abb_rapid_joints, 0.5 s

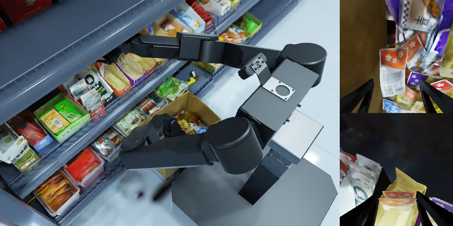R joints -73 -9 60 -50 -54 -21 46, 675 152 684, 71 42 -56, 49 -87 -4, 56. L joints 51 -24 -100 75 -118 36 60, 283 79 290, -36 -7 -93, 93 -7 -36, 69. Camera -86 559 1455, 38 -42 -83, -74 -67 0
T_ROB_R: MoveAbsJ [-73.4,-9.2,59.9,-49.6,-53.6,-20.9,46.5], vmax, fine, tool0;
T_ROB_R: g_MoveTo 56.1;
T_ROB_L: MoveAbsJ [51.1,-23.6,-100.1,75.1,-117.9,36.0,60.3], vmax, fine, tool0;
T_ROB_L: g_MoveTo 68.6;

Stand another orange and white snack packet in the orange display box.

T_ROB_R: MoveAbsJ [-73.5,-10.1,59.8,-48.3,-53.8,-21.1,46.8], vmax, fine, tool0;
T_ROB_R: g_MoveTo 52.1;
T_ROB_L: g_MoveTo 68.2;
